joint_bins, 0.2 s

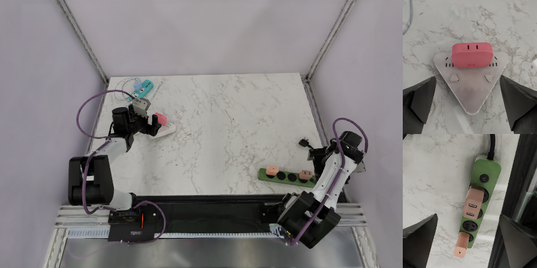R joints -42 59 49 -64 5 47, 146 -415 115, 17 -25 -95, -99 -4 -16, 85. L joints 3 83 39 14 27 15, 391 258 108, 79 -41 -45, -46 -89 0, 85. Camera -172 1 949, 50 3 -86, 0 -100 -3

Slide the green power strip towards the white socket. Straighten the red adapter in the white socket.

125 139 133 127 138 132 255 128 129 129 129 128 128 255
